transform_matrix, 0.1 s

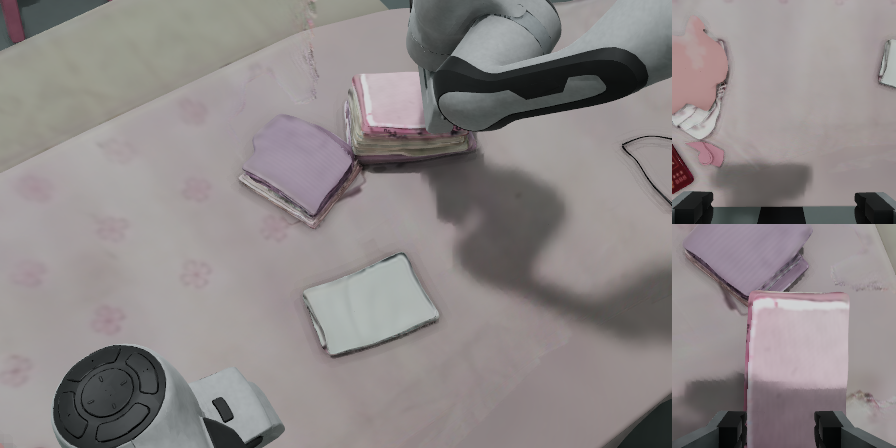R 668 -241 205, 21 -12 -97, 84 -48 24, 38. L 329 322 308, 2 0 -100, -1 -100 0, 78. Camera 128 291 1019, 43 -30 -85, -56 -83 0
right matrix: 0.498 0.842 0.209 0.668 0.867 -0.484 -0.118 -0.241 0.001 0.240 -0.971 0.205; gripper: 0.038
left matrix: 1.000 -0.011 0.021 0.329 -0.011 -1.000 -0.005 0.322 0.021 0.005 -1.000 0.308; gripper: 0.078

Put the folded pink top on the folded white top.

right matrix: 0.499 0.841 0.209 0.668 0.866 -0.485 -0.120 -0.242 0.000 0.241 -0.970 0.200; gripper: 0.039
